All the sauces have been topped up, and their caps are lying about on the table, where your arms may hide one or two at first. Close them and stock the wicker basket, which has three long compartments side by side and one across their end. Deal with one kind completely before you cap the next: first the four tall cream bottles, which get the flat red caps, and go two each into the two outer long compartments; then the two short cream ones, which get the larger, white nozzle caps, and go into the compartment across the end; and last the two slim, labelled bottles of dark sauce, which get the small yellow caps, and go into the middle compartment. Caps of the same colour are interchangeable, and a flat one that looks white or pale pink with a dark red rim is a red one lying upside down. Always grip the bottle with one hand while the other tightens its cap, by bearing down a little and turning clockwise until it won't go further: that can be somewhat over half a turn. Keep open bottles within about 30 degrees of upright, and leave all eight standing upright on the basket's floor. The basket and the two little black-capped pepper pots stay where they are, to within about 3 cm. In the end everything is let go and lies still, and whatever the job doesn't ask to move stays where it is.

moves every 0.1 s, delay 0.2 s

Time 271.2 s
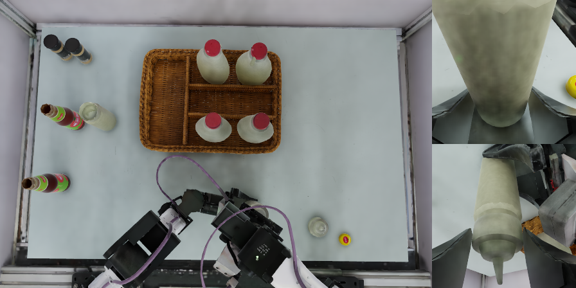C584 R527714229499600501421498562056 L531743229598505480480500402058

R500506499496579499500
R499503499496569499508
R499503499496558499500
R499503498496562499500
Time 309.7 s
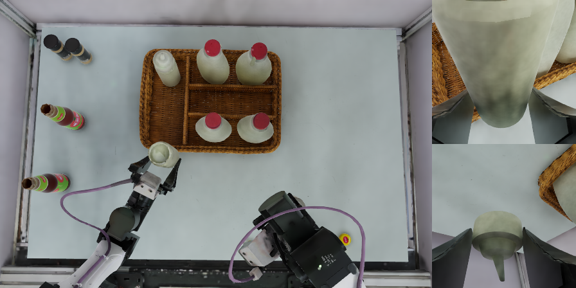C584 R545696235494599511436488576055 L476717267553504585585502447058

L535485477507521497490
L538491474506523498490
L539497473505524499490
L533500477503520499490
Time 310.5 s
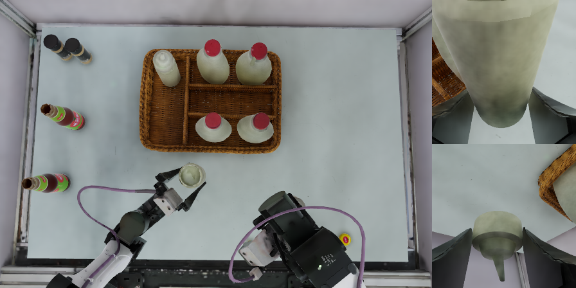C584 R545696235494599511436488576055 L494722254581505559559501419058

L539496476505524498490
L535491482506521497490
L538494479505523497490
L538496478505525497490
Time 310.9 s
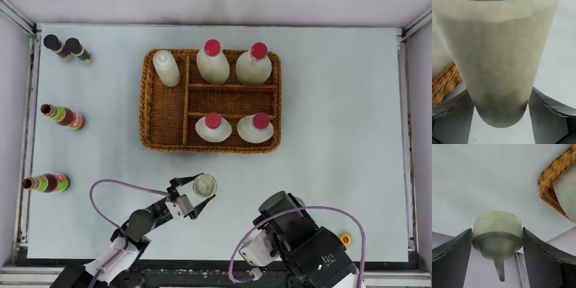C584 R545696235494599511436488576055 L502727246590509543543500410058

L533494482505521496490
R497500500500498499490 L535498478504524497490
R494499500500496499490 L535501474504525497490
R494499500500495499490 L531497479504522497490
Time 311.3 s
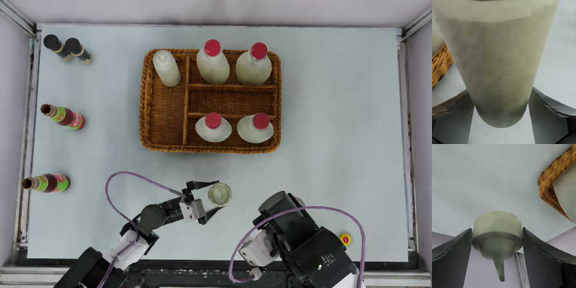C584 R545696235495599511436488576055 L509731241596509525525499403058

R486498502500491499490 L533502476503524497490
R479495503500488500490 L532505474503526497490
R481494503501489500490 L527503481503521497490
R475492503502487501490 L525504481503520497490
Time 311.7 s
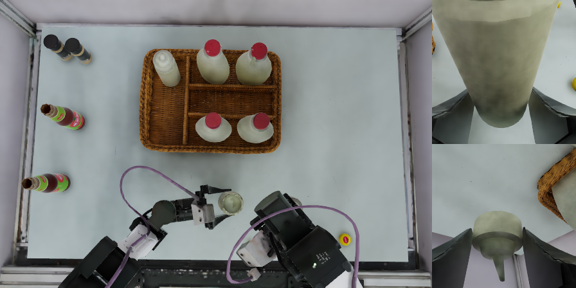C584 R542697234496600509432491572055 L516734236599509508509498400058

R474490501502486501490 L522500484504518496490
R472489502502486501490 L522498488504517496490
R474491502502487501490 L518503490503513496490
R480492502501489501490 L512506491502510497490
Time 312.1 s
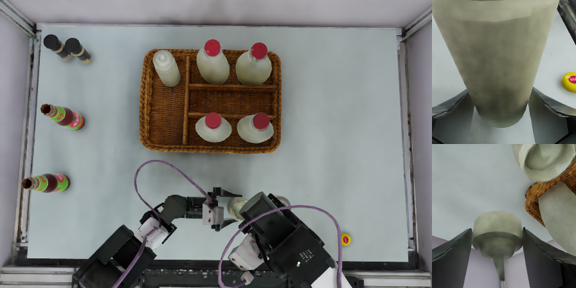C584 R535697235495599509423490564055 L522737232599508494494499400058

R483492501501491501490 L509508492502508498490
R485491501501492501490 L509505494502507498490
R488492500501494501490 L509501496502506498490
R491492499501495501490 L508500497502505497490
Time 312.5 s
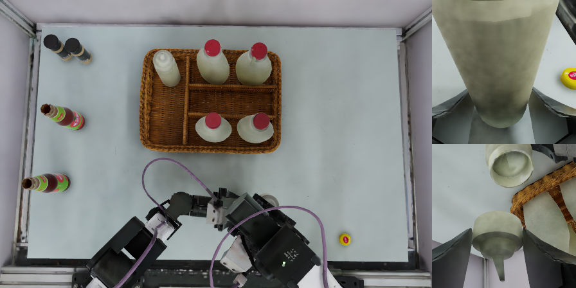C584 R530696236495599508419491557055 L523742230599508488489498401058

R493492500501496501490 L507502497502505498490
R493492500501496501490 L506504496501505499490
R492492500501496501490 L506504496501505499490
R493493500501496501490 L505503496500504500490
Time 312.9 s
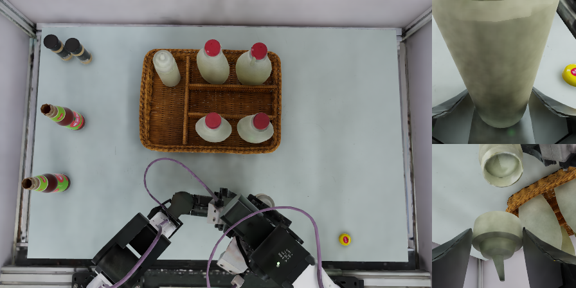C584 R528696236495600508417491555055 L524743230599507487487500401058

R495493500501497501490 L505503496499504500490
R497493500501497501490 L505503496499503500490
R497492500501497502490 L505503496499503501490
R497492500501497502490 L504503496498503501490
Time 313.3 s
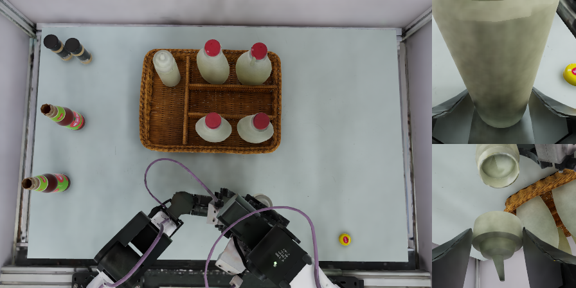C584 R527696236495600508417491554055 L524743230599506487487501401058

R497492500501498502490 L504503496498503501490
R498493500 L504503496498503501490
R498496499 L503503497498503501490
L501503497498502501490
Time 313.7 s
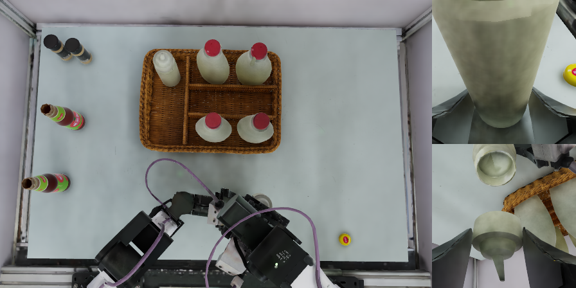C584 R526695236493599509416490553055 L525743230599506486485502401058

L500503498
L499503499
L499503499
L499503499
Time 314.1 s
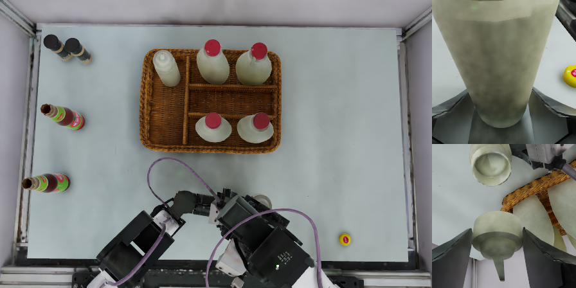C584 R526695235493599508415490552055 L526743230599506484484501401058

L499503499
L499503499
L499502499
L499502499
L499502499
L499503499
R498503495499500499490 L499502499
R495506490498501498490 L499502499
R492511486496501497490 L499502499
R490515485495502495490 L499502499
R493522488494502494490 L499502499
R494527490493502493490 L499502499
R499530493495503494490 L499502499
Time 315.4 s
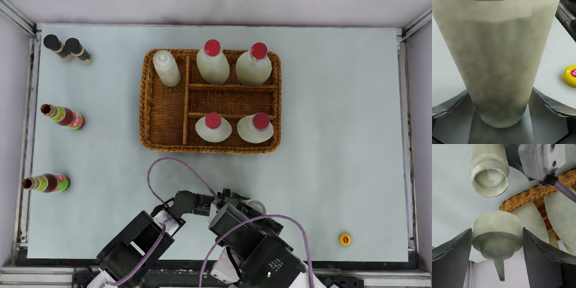C584 R522697231495600506414492550055 L526743230599506484484501401058

R503533495496503495490 L499502499
R504527496497503496490 L499502499
R502522499498503498490 L499502499
R501518500 L499502499
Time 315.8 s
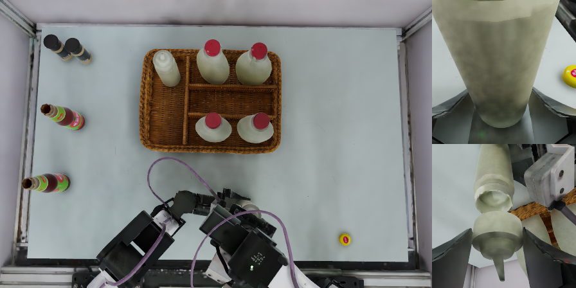C584 R522704229500600501414499551055 L526743230599506484484501401058

R502519499 L499502499
R503518498 L499502499
R503514499 L499502499
R503512499 L499502499
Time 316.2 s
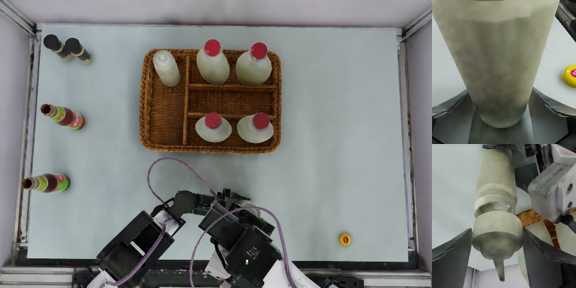C584 R522707230500600501414500551055 L526743230599506484484501401058

R503511499 L499502499
R503511498 L499502499
R504511498 L499502499
R504512498 L499502499
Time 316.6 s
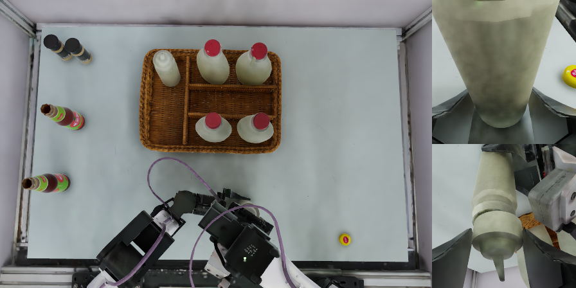C584 R522709230501600501414500552055 L526743230599506484484501401058

R503513499 L499502499
R503511500 L499502499
R503509500 L499502499
R503506500 L499502499
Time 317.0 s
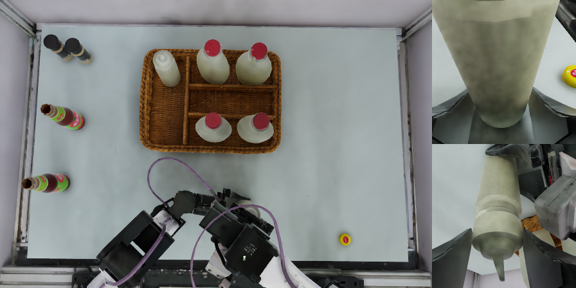C584 R522712229501600499414501552055 L526743230599506484484501401058

R503504500 L499502499
R503504500 L499502499
R503504500 L499502499
R503504500 L499502499
R503503500 L499502499
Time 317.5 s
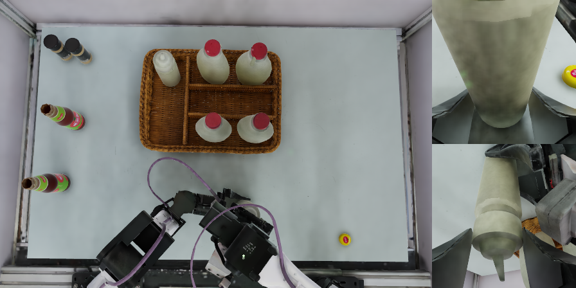C584 R522713229501600499414501552055 L526743230599506484484501401058

R502502501
R502502501 L499502500
R501502501
R502502500 L499502499
